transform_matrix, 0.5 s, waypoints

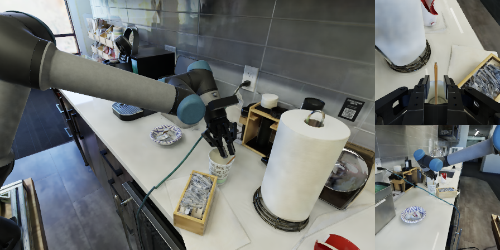R 652 -307 155, -14 -65 -74, -98 21 1, 23. Camera 234 -574 552, 57 63 -53, 75 -66 2
matrix: -0.152 -0.978 -0.144 0.652 -0.727 0.210 -0.654 -0.307 0.670 0.005 -0.743 0.155; gripper: 0.023

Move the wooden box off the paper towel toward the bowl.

matrix: -0.495 -0.853 -0.167 0.590 -0.755 0.517 -0.404 -0.279 0.431 -0.074 -0.899 0.168; gripper: 0.024
